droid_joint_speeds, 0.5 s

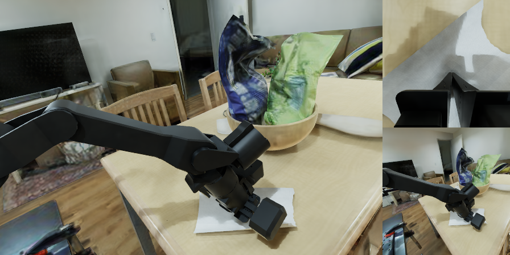R joints -17 134 101 -31 -8 -15, 529 -140 16, 45 0 -89, -1 -100 -1, 0. Camera 253 -375 409, 52 74 -42, 76 -63 -16

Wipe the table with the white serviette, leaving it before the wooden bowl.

[0.12, -0.06, -0.11, 0.06, 0.05, 0.11, 1.00]
